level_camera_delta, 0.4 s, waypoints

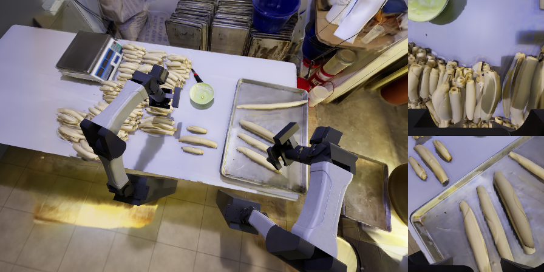R 300 602 111, -35 85 39, 77 2 63, 74. L -260 656 417, -2 96 27, -14 27 -95, 46. Camera 794, -1 95 31, 100 1 0

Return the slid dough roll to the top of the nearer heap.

R500500500500500500501 L498497503499500502501
